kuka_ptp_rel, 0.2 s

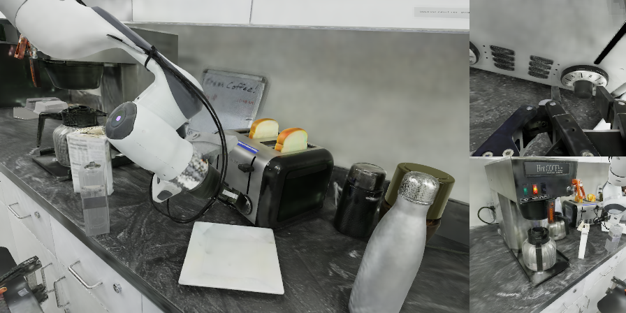R joints -114 -44 109 -139 145 150 57, 560 -148 50, 73 -19 -65, -8 -98 19, 43. Camera 111 -470 382, 74 57 -35, 64 -77 10

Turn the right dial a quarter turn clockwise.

PTP_REL {A1 0.03, A2 -0.44, A3 -0.09, A4 -0.11, A5 -0.30, A6 -0.56, A7 0.45}
GRIP(38.4)
